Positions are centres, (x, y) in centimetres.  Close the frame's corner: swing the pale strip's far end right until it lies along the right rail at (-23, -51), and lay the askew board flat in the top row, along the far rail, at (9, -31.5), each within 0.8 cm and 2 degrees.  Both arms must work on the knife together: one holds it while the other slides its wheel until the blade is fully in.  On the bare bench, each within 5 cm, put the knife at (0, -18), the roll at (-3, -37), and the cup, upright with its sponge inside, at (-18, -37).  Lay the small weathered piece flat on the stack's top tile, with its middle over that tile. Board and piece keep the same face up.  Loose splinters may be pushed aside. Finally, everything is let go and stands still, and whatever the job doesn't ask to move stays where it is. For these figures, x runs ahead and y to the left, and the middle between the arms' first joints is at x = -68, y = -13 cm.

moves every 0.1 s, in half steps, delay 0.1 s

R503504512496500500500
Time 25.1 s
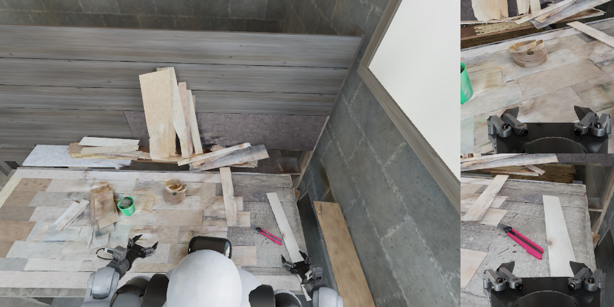C549 R581782344484560579598500519090e570736199 L416780356523558578595504468090e405732210

R505506522492500498500
R509512553484498495500e641482555
R514520575476498495500e749398597
R516528583468494492495
R518542581462494490495e722346706
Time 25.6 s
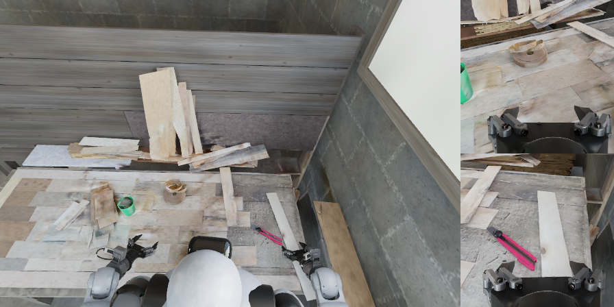C549 R584784357486569571598501519089e599727213 L416780356523558578595504468090e405732210

R522534573469494488495e644376690
R523524561476496491500
R518516541486500495500
R515508527492500496500
R506506508e510464537
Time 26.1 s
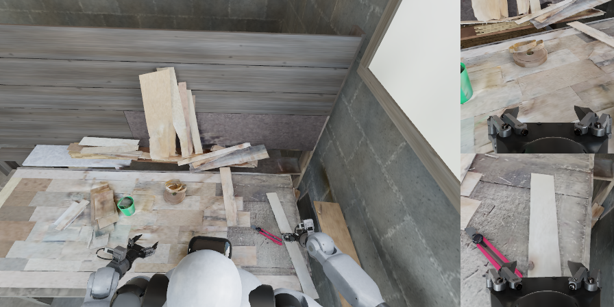C549 R587790372488584553598500521084e630701251 L416780356523558578595504468090e405732210

R506502504e503480514
R504504498
hold
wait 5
R502514504
R502526508
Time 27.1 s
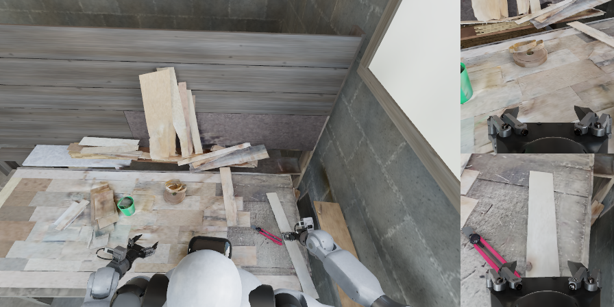C549 R587791374489584553598500521084e632696257 L416780356523558578595504468090e405732210

R502548506
R502560506
R504550500
R504534496
R500516498
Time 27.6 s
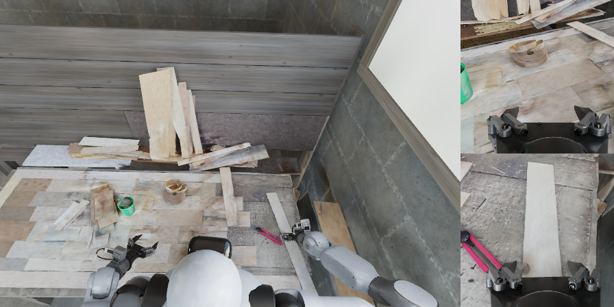C549 R587800376488584553598500521084e633687269 L416780356523558578595504468090e405732210

R500508496
R500504498500500500466
R500502498500500500466
R500502496498500500477
R500502498500500500487
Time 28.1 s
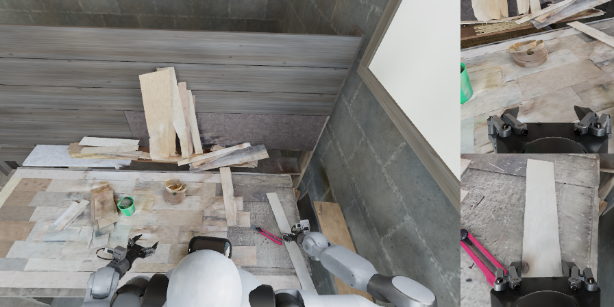C549 R587802376489584552598500521064e633686271 L416780356523558578595504468090e405732210

R500502498500500500487
R500502498500500500487
R500494498
R500486498
R498482502
R496480506
R496484508
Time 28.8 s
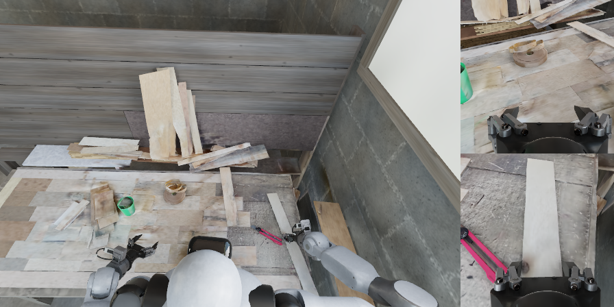C549 R588801375489585551598500521064e633687269 L416780356523558578595504468090e405732210

R496488508
R496492506
R496492506
R496492508
R498492508
R498494506
R498496502
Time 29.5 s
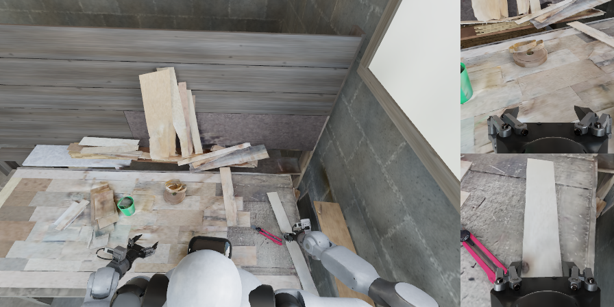C549 R588799376489585552598500521064e633687268 L416780356523558578595504468090e405732210

hold
hold
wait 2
R508500506500504500490
R513500513500508500490
R527502523500512498490
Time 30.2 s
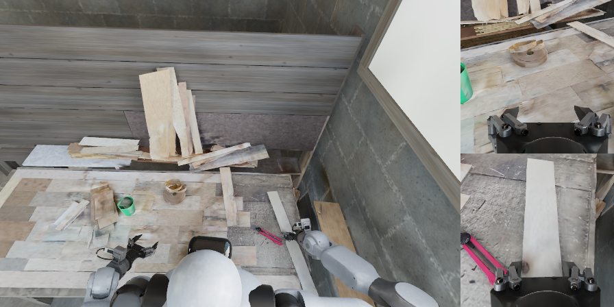C549 R588798377489584553598500519064e633687269 L416780356523558578595504468090e405732210

R535506528498516498490
R538506530498520498490
R538504530500520500490
R533508526500516500490
R531514522498514498490
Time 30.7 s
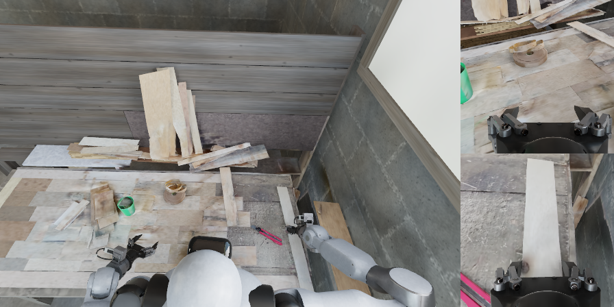C549 R596799384497584554600501504064e632683277 L416780356523558578595504468090e405732210

R517518511498508498490
R510518503
R504514498
R504508498
R502504500500500500514
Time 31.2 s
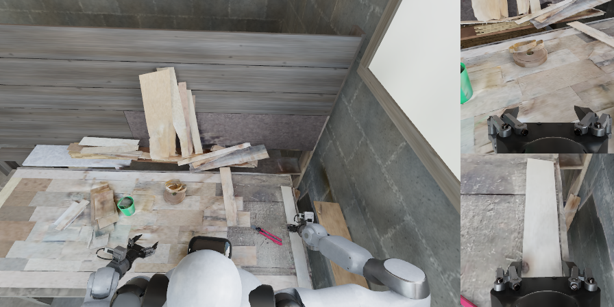C549 R598801386501585553600500500064e631681282 L416780356523558578595504468090e405732210

R500502500500500500506
hold
R504504498
R504504498
R504504498
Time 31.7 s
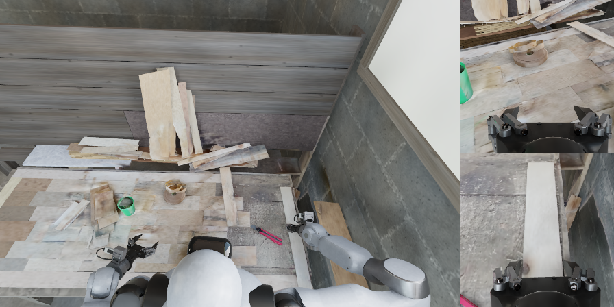C549 R598802386500585553600500500070e631681282 L416780356523558578595504468090e405732210

R504504498
R504502498
R504502498
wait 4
R502488500
R502474500
R481450513500500500500
R457436526498498500500
R401450551496494502500
R372476567494492502500
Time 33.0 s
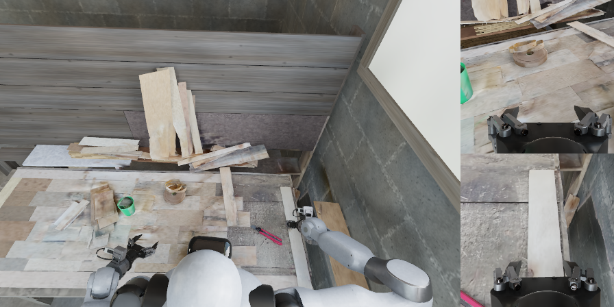C549 R594794389502586551600499499069e630679285 L416780356523558578595504468090e405732210

R360492567492488500505
R368496567492492500505
R366494569492492502506
R368492569492492502500
R368492569492492500505
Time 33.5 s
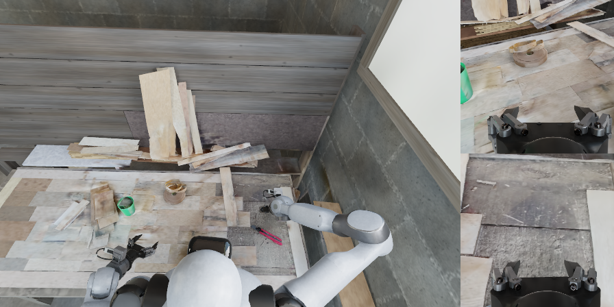C549 R564792404499590544600499504074e616670317 L416780356523558578595504468090e405732210

R366494569492492500500
R366494569492492502500
R370494569492494502500e404526577
R382492566494496502500e410532565
R389494558494496502500
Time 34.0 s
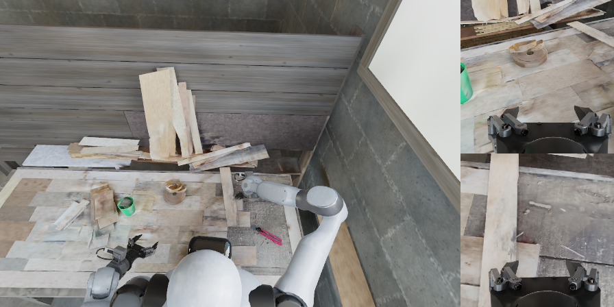C549 R529791423497594535599499511078e589673343 L416780356523558578595504468090e405732210

R412494545494496502505
R426494538496496502505
R453496526e471534517
R463498514e487536509
R476502503
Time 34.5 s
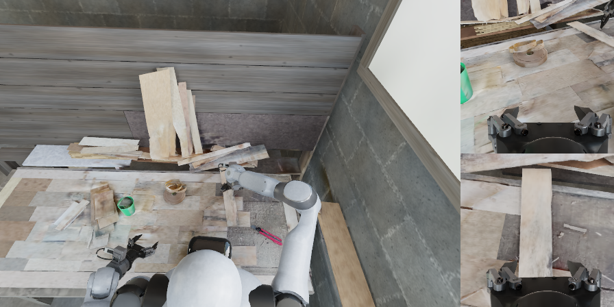C549 R512790433497595532599499513083e574679352 L416780356523558578595504468090e405732210

R484498499
R488498497
R490498495
R492498496
R494500496
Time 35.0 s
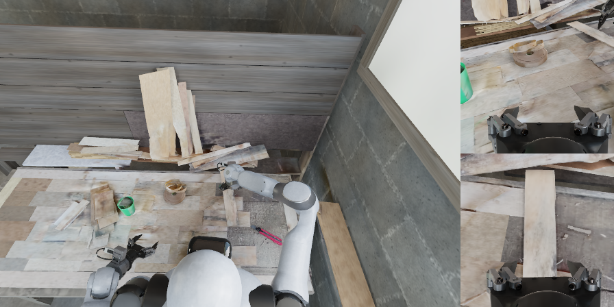C549 R510790433496595532599499513083e573681352 L416780356523558578595504468090e405732210

R496500498
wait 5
R498514502
R498528504
R502548508
R505558510
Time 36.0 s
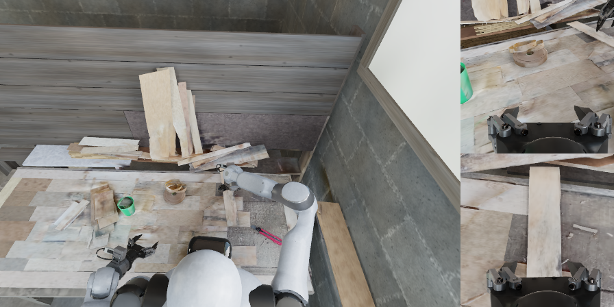C549 R508794433495595532599500514083e572683353 L416780356523558578595504468090e405732210

R506548506e496548504
R506532506e502538502
R504514504
R506502504
R504500502500500500470
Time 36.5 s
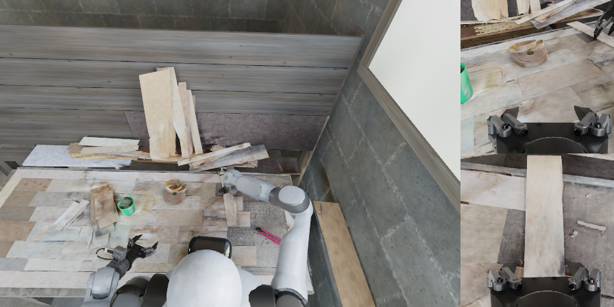C549 R508802434496595531599500514083e571690354 L416780356523558578595504468090e405732210

R506500502500500500470
R506500504500500498479
R506500504500500498487
R504500502500500500487
R502500500500500500487
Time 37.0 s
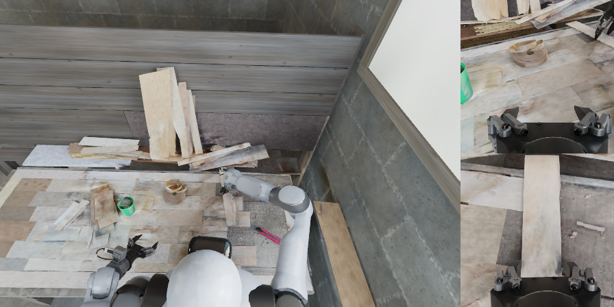C549 R509802435496595531599500514067e571690354 L416780356523558578595504468090e405732210

R502486500
R500474500
R498466502
R498468502
R498478502
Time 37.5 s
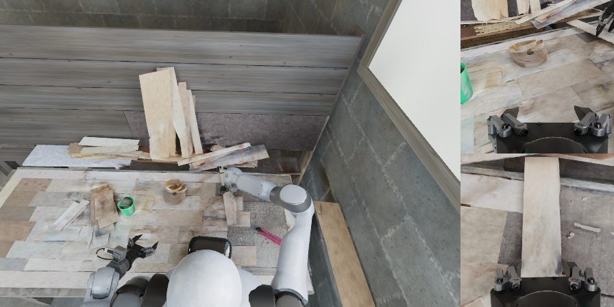C549 R509798434496595531599500514067e572688354 L416780356523558578595504468090e405732210

R498488502
R498494502
R498494502
R498494502
R498494502
R498496502
R498496502
hold
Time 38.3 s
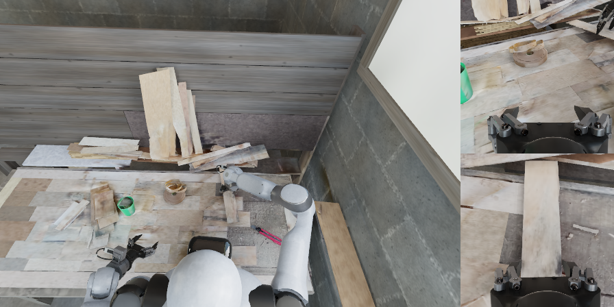C549 R509796434496595531599500514067e573687353 L416780356523558578595504468090e405732210

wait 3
R506500502500494500490
R514500503502488502490
R536502504504476504490
R550502503504464504490
R562502505506458502490e541468480
R562502507508454504490e531460482
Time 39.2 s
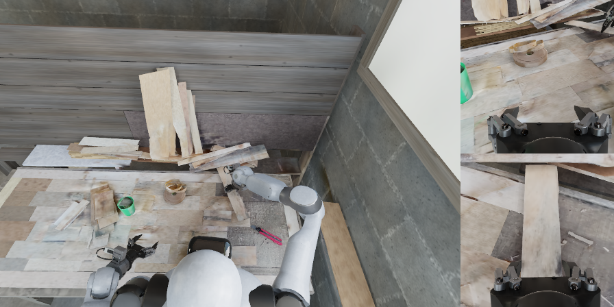C549 R515795436485593532593503536067e580686350 L416780356523558578595504468090e405732210

R571504516508454500490
R579508526508456496490
R574504536512456497490
R576502544514458495490e484490507
R576504546514460493490e475500511
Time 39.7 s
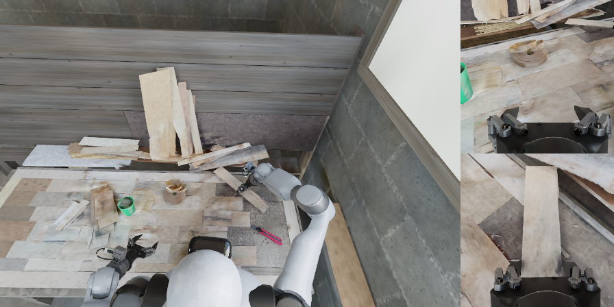C549 R528795442468590531567499574067e584681348 L416780356523558578595504468090e405732210

R572504548515458489490
R562506541513468491490
R552510535510474493490
R542508530510474493490
R542510530513476491490
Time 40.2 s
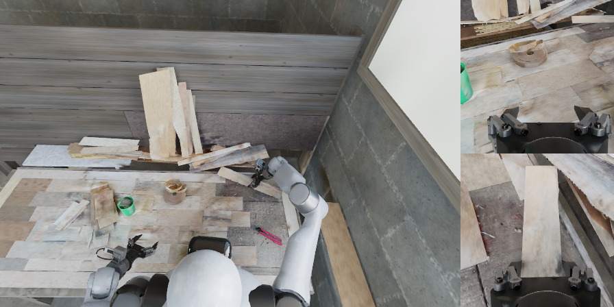C549 R541794452462588530538485591067e579685350 L416780356523558578595504468090e405732210

R546510532515470489490
R552512533515464489490
R550510531515470489490
R545510526513478489490
R527508513509484490490
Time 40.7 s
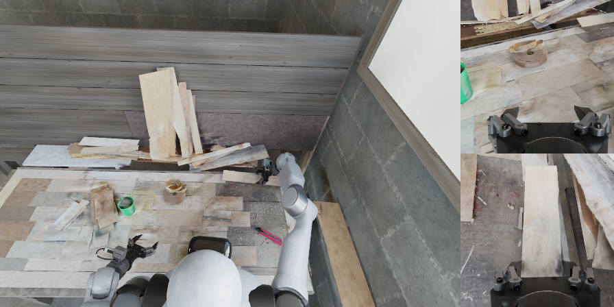C549 R550794459460587530509471595067e574695353 L416780356523558578595504468090e405732210

R520510509504490494490
R512508503e494524500
R506506504e502508498
R500502500e506496498
R504506498e506494498
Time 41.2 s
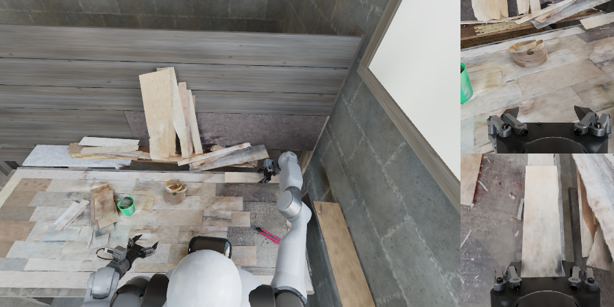C549 R553795461460587530501468595067e571702353 L416780356523558578595504468090e405732210

R504506498
R504506498
R500506498e506494498
R498504498e506492498
Re506492498
